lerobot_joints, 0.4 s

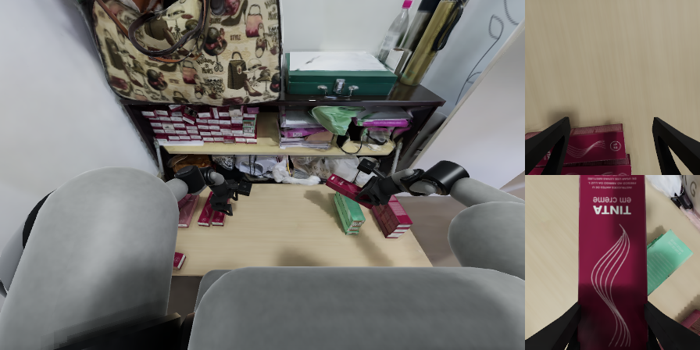R joints 9 75 4 -127 32 43 -40, 469 -288 200, 33 39 -86, 75 -66 0, 42. L joints -12 52 -28 -112 -24 16 -76, 461 177 141, -6 -31 -95, -99 17 1, 68. Torso joints 11. Base. Camera 65 61 718, 70 0 -72, 0 -100 0
{"right_j1.pos": 9.3, "right_j2.pos": 75.3, "right_j3.pos": 4.4, "right_j4.pos": -126.9, "right_j5.pos": 31.7, "right_j6.pos": 42.8, "right_j7.pos": -39.5, "right_grip.pos": 46, "left_j1.pos": -12.2, "left_j2.pos": 51.8, "left_j3.pos": -28.1, "left_j4.pos": -111.7, "left_j5.pos": -23.9, "left_j6.pos": 15.8, "left_j7.pos": -76.0, "left_grip.pos": 75, "t1.pos": 10.9, "forward.pos": 0.0, "left.pos": 0.0, "turn_left.pos": 0.0}

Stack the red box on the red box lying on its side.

{"right_j1.pos": 18.2, "right_j2.pos": 80.0, "right_j3.pos": 16.7, "right_j4.pos": -125.3, "right_j5.pos": 41.1, "right_j6.pos": 43.0, "right_j7.pos": -36.1, "right_grip.pos": 40, "left_j1.pos": -12.2, "left_j2.pos": 51.8, "left_j3.pos": -28.1, "left_j4.pos": -111.7, "left_j5.pos": -23.9, "left_j6.pos": 15.8, "left_j7.pos": -76.0, "left_grip.pos": 77, "t1.pos": 10.9, "forward.pos": 0.0, "left.pos": 0.0, "turn_left.pos": 0.0}
